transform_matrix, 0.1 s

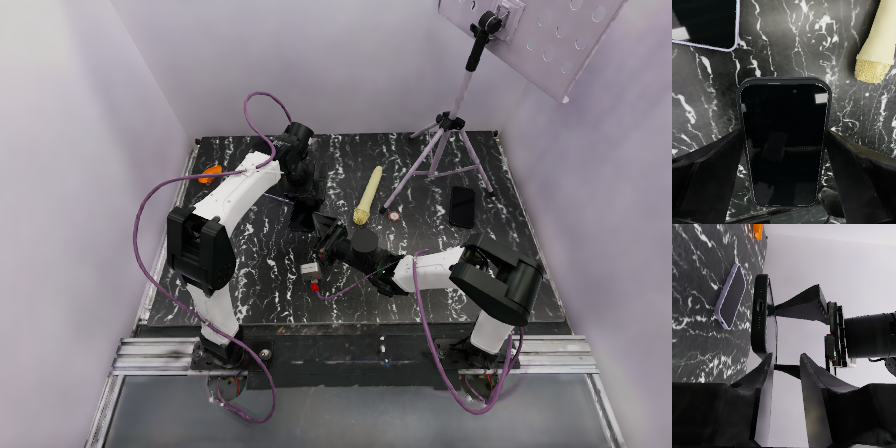R 297 90 160, 54 83 -14, 3 14 99, 25. L 385 118 142, 38 -19 -91, -17 -98 13, 75. Camera -122 23 851, 51 2 -86, 0 -100 -2
right matrix: -0.841 0.033 0.541 0.297 0.540 0.141 0.830 0.090 -0.049 0.989 -0.137 0.160; gripper: 0.025
left matrix: 0.910 -0.167 0.380 0.385 -0.101 -0.977 -0.186 0.118 0.402 0.130 -0.906 0.142; gripper: 0.075

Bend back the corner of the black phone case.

right matrix: -0.840 0.021 0.542 0.298 0.541 0.118 0.833 0.091 -0.047 0.993 -0.110 0.166; gripper: 0.024
left gripper: 0.034
